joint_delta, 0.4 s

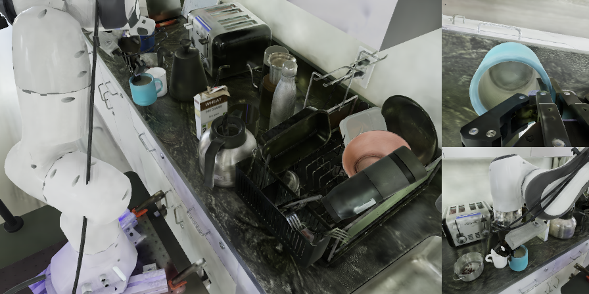R joints 31 16 28 -117 -10 130 55, 312 502 104, 0 0 -100, -14 99 0, 8. Camera 21 -498 775, 38 59 -71, 85 -53 0

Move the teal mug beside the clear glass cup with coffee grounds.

R550552478581483466723492
